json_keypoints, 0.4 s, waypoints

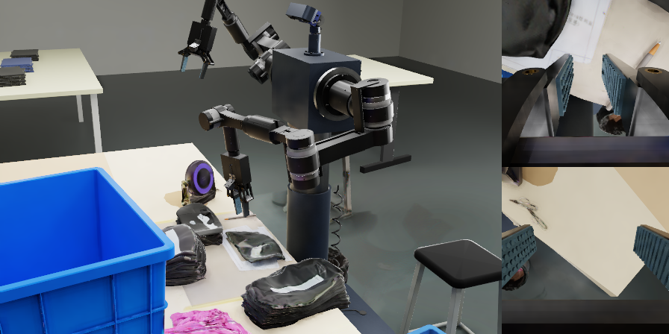R 298 -489 426, 29 -2 -96, 64 -74 21, 84. L 273 51 62, -13 0 -99, 40 -91 -5, 27. Camera 851 1742 872, -32 -88 -34, -94 34 0
{"right": {"points": [263.0, -486.9, 540.7, 264.8, -451.1, 415.0, 331.2, -527.8, 437.0]}, "left": {"points": [289.0, 50.8, 180.6, 282.8, 29.6, 60.4, 264.0, 72.5, 62.9]}}

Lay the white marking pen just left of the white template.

{"right": {"points": [263.1, -486.7, 540.8, 264.7, -451.1, 415.0, 331.3, -527.8, 437.0]}, "left": {"points": [276.8, -17.8, 186.0, 257.0, -41.2, 67.5, 258.1, 7.0, 67.6]}}
